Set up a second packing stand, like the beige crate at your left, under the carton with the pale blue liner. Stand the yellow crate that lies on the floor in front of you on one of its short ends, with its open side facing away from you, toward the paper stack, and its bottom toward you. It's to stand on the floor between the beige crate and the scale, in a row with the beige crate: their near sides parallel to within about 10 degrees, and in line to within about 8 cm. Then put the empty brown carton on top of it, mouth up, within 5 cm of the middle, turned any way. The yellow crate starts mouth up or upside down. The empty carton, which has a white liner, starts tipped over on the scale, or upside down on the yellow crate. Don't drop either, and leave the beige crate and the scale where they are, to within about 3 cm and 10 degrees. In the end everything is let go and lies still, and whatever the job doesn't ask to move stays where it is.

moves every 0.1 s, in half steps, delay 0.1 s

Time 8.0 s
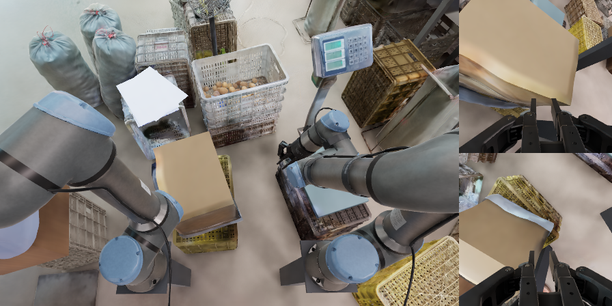C562 R545738366461592497571528435022 L404736348568573496549451428022

R484530497496506505489 L501532490501506498490
R484530497496506505500 L501532488
R484530497494506505500 L501530488501504498500
R484530497495506503500 L501530488501504498500
R486530498495506503500 L501530490501506496500
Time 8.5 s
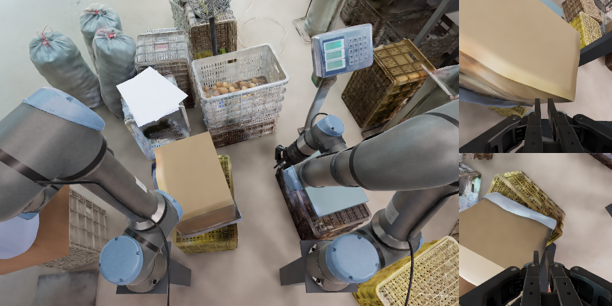C562 R541744365458591496567528431011 L404743346569572494546451426012

R488526499497506503500 L501528490
R488528497497506503490 L501528490501504498489
R486528498496506505490 L501528490500504500489
R485532496494504505490 L501530488501504498491
R484530497494504505500 L501530488501504498500
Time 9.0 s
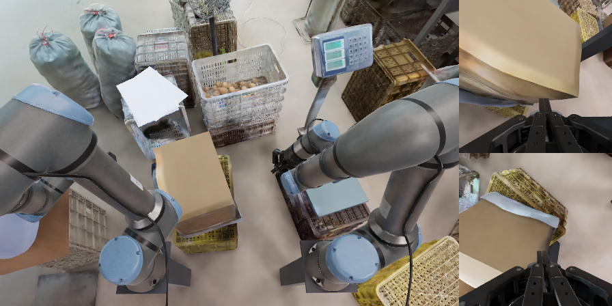C562 R538751365455589495563528427002 L405749343570571492543450424001

R484528499497506503500 L501532488
R484528499497506503500 L503532488501504498500
R484530497497506503500 L503530488501504498499
R486528498497504503499 L503526490
R485526500497506503499 L501526490499504498499
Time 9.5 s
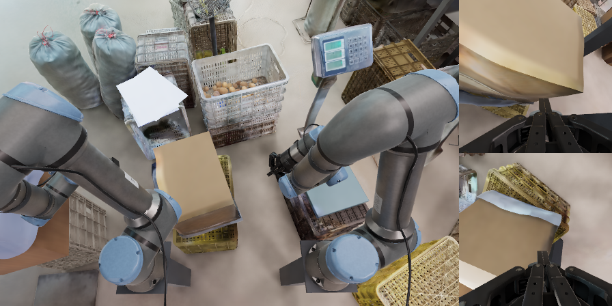C562 R535757364452588494559527424001 L405756341570571491540450423001

R486526498497506503499 L503528490
R484530497497506503499 L501530488501504498499
R484530497496504505499 L501532490
R484530497496504505499 L503532488501504498499
R484530499496506505499 L503532488
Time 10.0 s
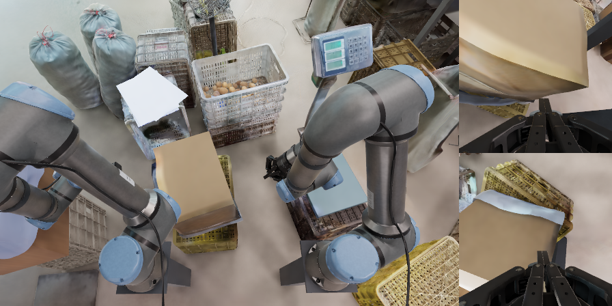C562 R532763364449586494555527421001 L405762339571570489537450422001

R484530499497506503499 L503530488501504498499
R485526500497506503499 L501526490
R486526498 L503526490500504500499
R486528498499504504499 L503528490
R484530497499504504499 L503532490498504499499
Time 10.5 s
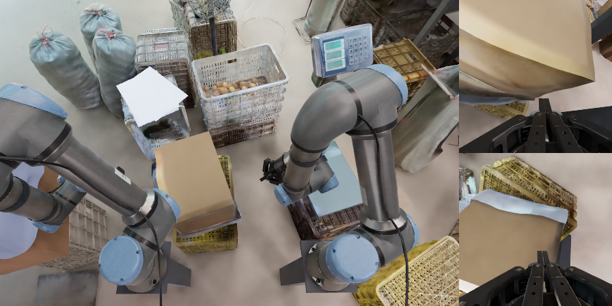C562 R528769363447585495551527418001 L406768336571569487535450421001

R485530500497506503499 L503532490
R484530499497506503499 L503530488501504498499
R484530499497506503499 L503530488
R484530497499506504499 L503530488
R488526499499504504499 L503528490498502499499
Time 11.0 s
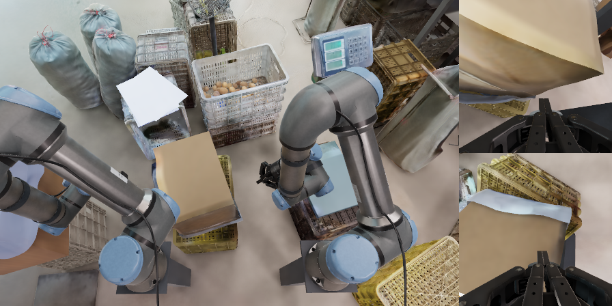C562 R525776363444583495547527416001 L407775334571569486533449420001

R488528499499504504499 L502528492
R488528499497504503499 L502530492
R486532498497504503499 L503532490501502498499
R486530498497504503499 L503532490
R486532498499504504499 L503532490
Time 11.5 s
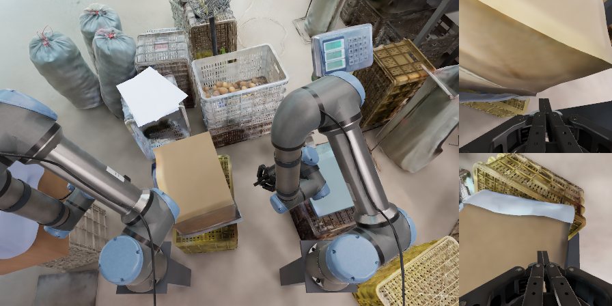C562 R522782362442581496544527414001 L407781332571568484531449420001

R486530498499506504499 L502532492500502500499
R486532498499504504499 L503532490
R488526499499504504499 L502528492
R488528499 L502528492498502499499
R490528499499504502499 L502528494
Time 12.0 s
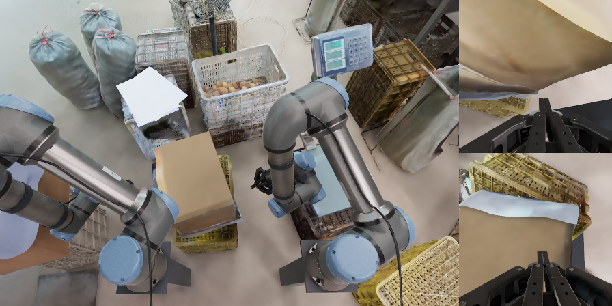C562 R519789362440580497540527412001 L408788330572568483530449420001

R488532499498504501499 L502532494
R490532499499506502499 L502532492
R488534499499504504499 L502534492500502500499
R490534499 L502534492
R488532499497502503499 L502534492
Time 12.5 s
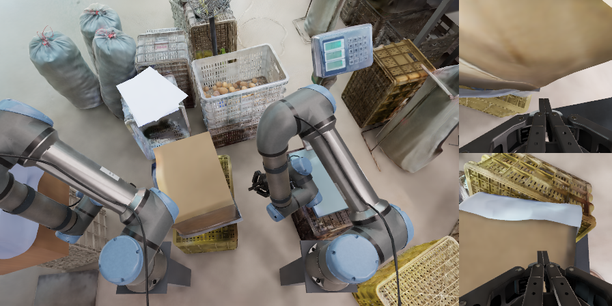C562 R517796362438579499537527411001 L409795329571568482529448420001

R490526499 L502528494
R490528499499504502499 L502528494501502498499
R494530500 L501530496
R494534498499504502499 L502534494
R494534498 L501534496
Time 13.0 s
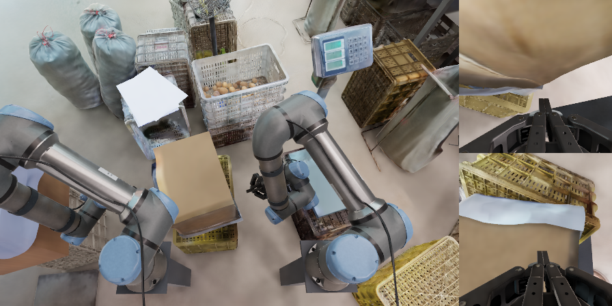C562 R515802362437578499534527410001 L409802327572567481528448419001

R492534498499504502499 L502534494
R492534500 L501534496498502499499
R492532500499502502499 L502534494
R494528500 L501530496
R494526498499502502499 L501526496
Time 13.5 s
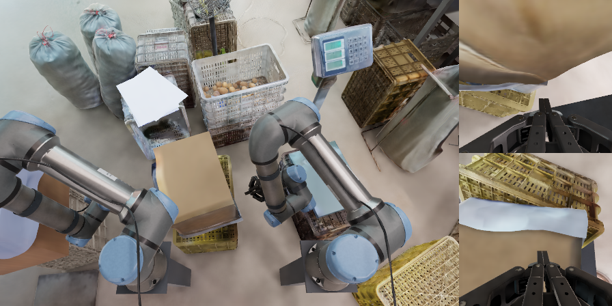C562 R513809361436577500533527409001 L410809326572567480527447420001

R496526499 L501524498
R498524499 L501524498
R500522500 L501522498
R500518500 L498520499
R498518499 L500518500
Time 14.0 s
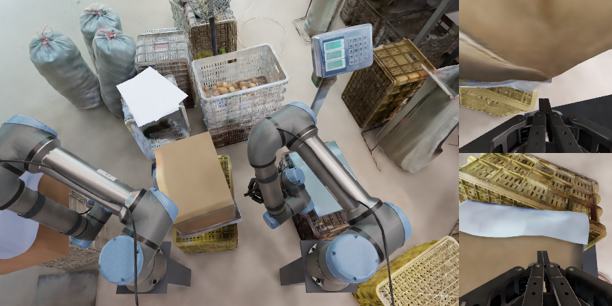C562 R512814361436576500532527409001 L410814326572567480527447420001

R498516499 L500516500
R498516499 L501514498
R500514500 L500514500
R499512502 L500512500
R499510502 L500512500
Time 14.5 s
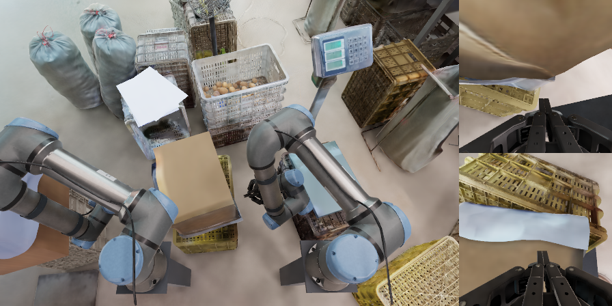C562 R512817361436576500532527409001 L410817326572567480527447420001

R500510500499502502499 L500510500
R500510500 L500510500
R500508500 L500508500
R500506500 L500508500
R501508498 L500508500
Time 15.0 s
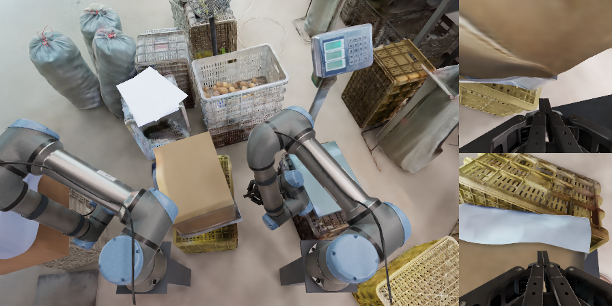C562 R512819361435576501531527409001 L410819326572567480527447420001

R500508500 L498506499
R499506502 L500506500
R500506500 L500506500
R500506500 L500508500
R500508500 L500508500
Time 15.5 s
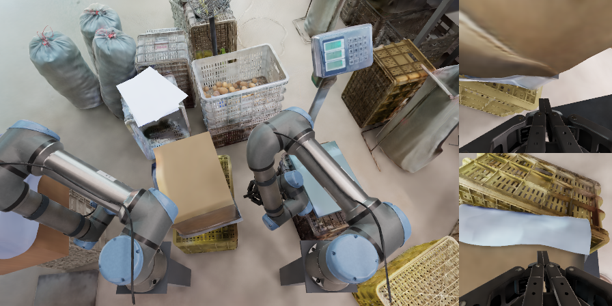C562 R512821361435576501531527409001 L410820326572567480527447420001

R500506500 L500508500
R501508498 L501506498
R500506500 L500506500
R498506499 L500506500
L500504500
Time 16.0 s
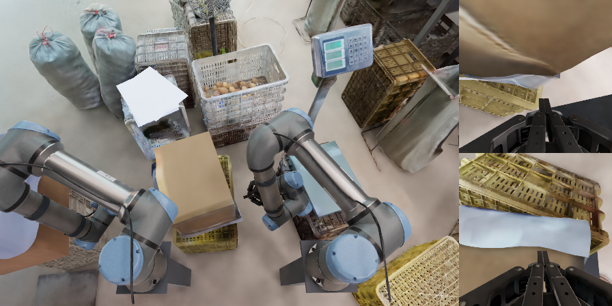C562 R512822361435576501531527409001 L410822326572567480527447420001

hold
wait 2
R499502502 L500502500
R499504502 L500504500
R499506502 L500506500
R500506500 L500506500
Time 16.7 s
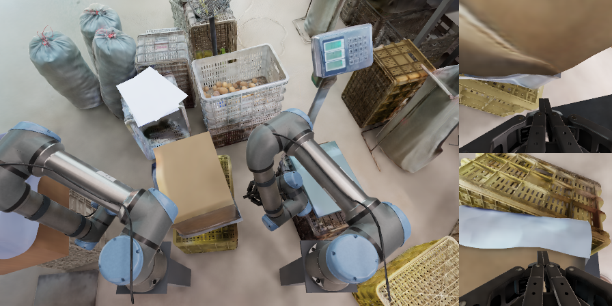C562 R511823361435576501531527409001 L410822326572567480527447420001

R500506500 L500506500
R498506499 L500506500
R498506499 L499506502
R498506499 L499506502
R500506500 L499506502
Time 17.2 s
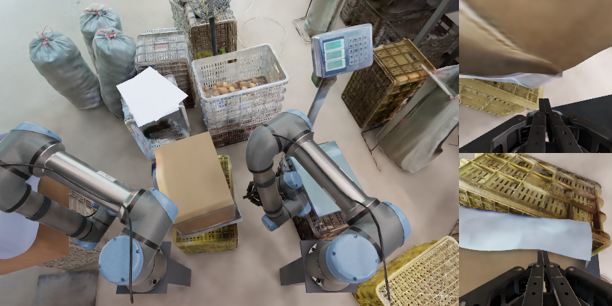C562 R511824361435576501531527409001 L410823326572567480527447420001

R498506499 L500506500
R498506499 L500506500
R498506499 L500506500
R500506500 L499506502
R498506499 L499506502
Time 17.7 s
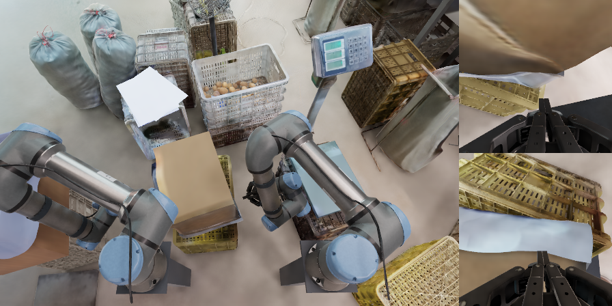C562 R511825361435576501531527409001 L410825326572567480527447420001

R498506499 L499506502
R498506501 L502506501
R499504502 L499506502
R498504499 L501506502
R498506499 L499506502
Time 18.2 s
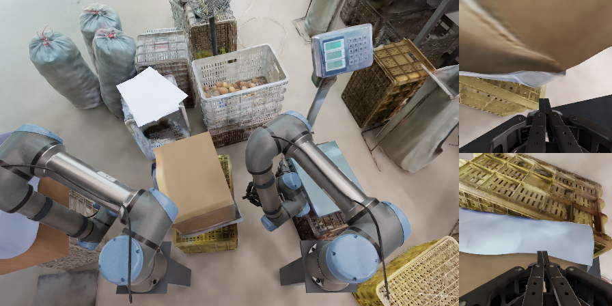C562 R511826362435576501531527409001 L410826326572567480527447420001

R498506499 L502506501
R499506502 L500506500
R500506500 L500506500
R498506499 L499506502
R498506499 L499506502
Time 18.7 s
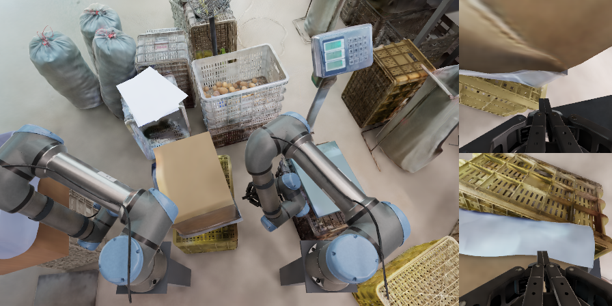C562 R510827362435576501531527409001 L410827326572567480527447420001

R498506499 L499506502
R500506500 L502506501
R498506499 L500506500
R498506499 L500506500
R498506499 L499506502
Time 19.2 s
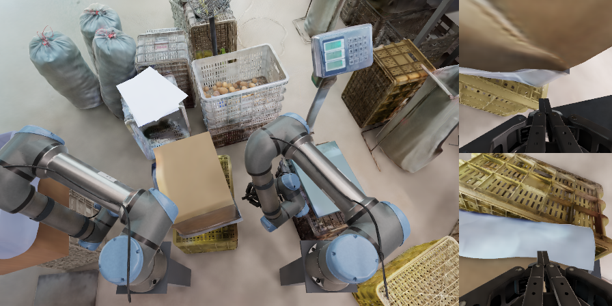C562 R510829362435576501531527409001 L410828326572567480527447420001

R500506500 L499506502
R498506499 L499506502
R498506499 L501506502
R498506499 L501506502
R499504502 L502506501
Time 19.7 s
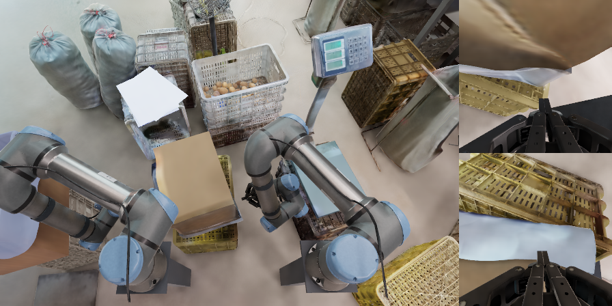C562 R510830362435576501531527409001 L410830326572567480527447420001

R498504501 L500506500
R498506499 L500506500
R498506499 L498506501
R500506500500498500499 L499506502
R500506500 L499506502
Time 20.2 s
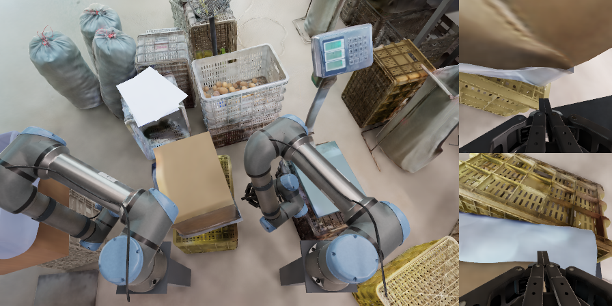C562 R509831362435576501531527409001 L410831326572567480527447420001

R498506499 L502506501
R498506499 L500504500
R498504499 L500504500
R500506500 L499504502
R498506499 L501506502
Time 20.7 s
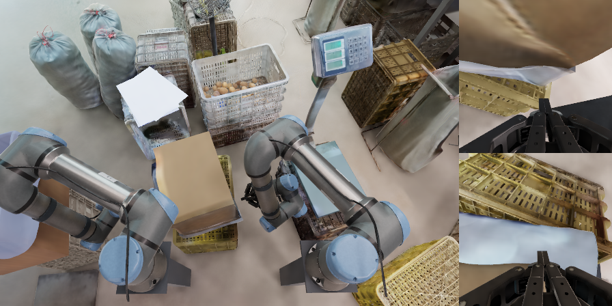C562 R509832362435576500531527409001 L410832326572567480527447420001

R498506499 L501506502
R499506498 L501506502
R500506500 L501506502
R498506499 L501506502
R498506499 L502506501
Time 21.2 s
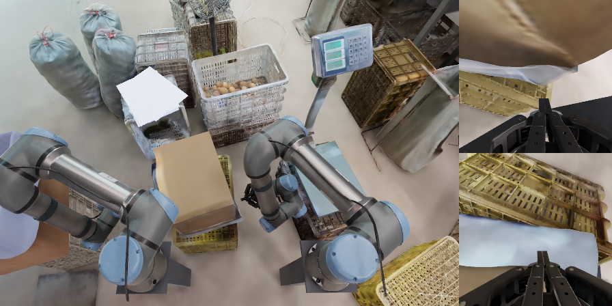C562 R509833362435576500531527409001 L411833326572567480527447420001

R498506499 L501506502
R498504499 L501506502
R498504499 L501506502
R500506500 L502506501
R500506500 L502506501
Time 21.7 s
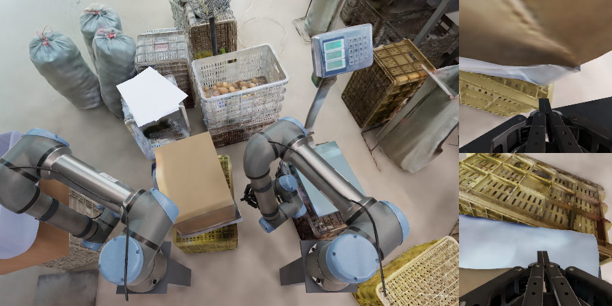C562 R508834362435576500531527409001 L411834327572567480527447420001

R498506499 L501506502
R498506499 L501506502
R498506499 L501506502
R500506500 L501506502
R500506500 L501506502
